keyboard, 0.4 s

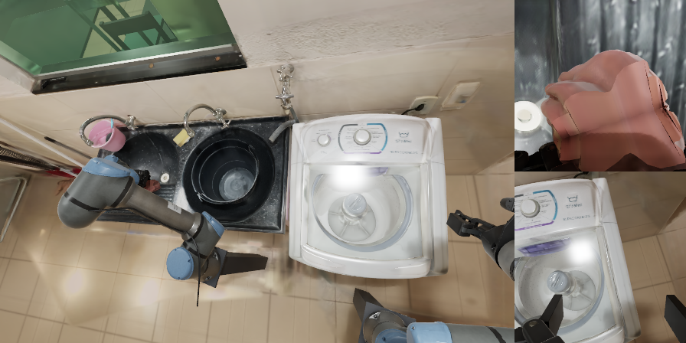R 318 682 82, 14 87 48, 95 2 -31, 87. L -974 1168 369, -2 98 -18, -8 -18 -98, 72. Camera 1120, -26 91 32, 96 28 0

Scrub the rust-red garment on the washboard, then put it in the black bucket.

L> f2 w3 x40
